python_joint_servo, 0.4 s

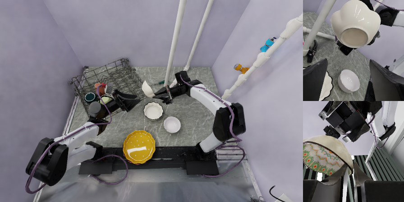R joints 20 93 69 -36 -76 107, 251 -27 285, -23 95 -20, -93 -27 -24, 8. L joints -22 63 19 60 35 -46, 249 75 269, 52 -83 23, -75 -31 58, 70. Camera -123 6 855, 52 -2 -86, -1 -100 2
right.servo_j([0.353, 1.631, 1.209, -0.634, -1.332, 1.865])
right.gripper.move(0.008)
left.servo_j([-0.389, 1.103, 0.335, 1.043, 0.607, -0.797])
left.gripper.move(0.070)

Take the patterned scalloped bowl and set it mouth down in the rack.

right.servo_j([0.353, 1.630, 1.206, -0.637, -1.323, 1.864])
right.gripper.move(0.000)
left.servo_j([-0.481, 1.279, 0.463, 1.151, 0.550, -0.788])
left.gripper.move(0.069)
